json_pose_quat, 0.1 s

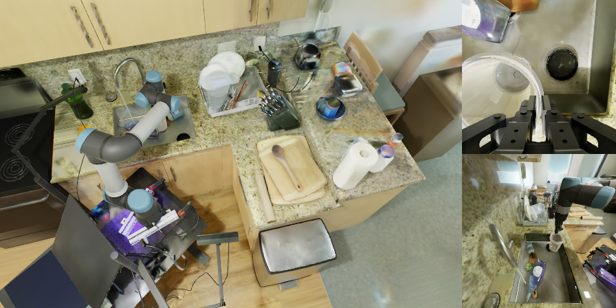R 470 306 184, 0 0 -100, 81 -58 0, 6. Camera -133 -725 1592, 39 32 -86, 64 -77 0
{"arm": {"position": [0.470, 0.306, 0.184], "rotation": [0.001, 0.889, 0.458, 0.001], "gripper": 0.006}}

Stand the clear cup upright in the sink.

{"arm": {"position": [0.474, 0.307, 0.063], "rotation": [0.000, 0.889, 0.457, -0.001], "gripper": 0.000}}
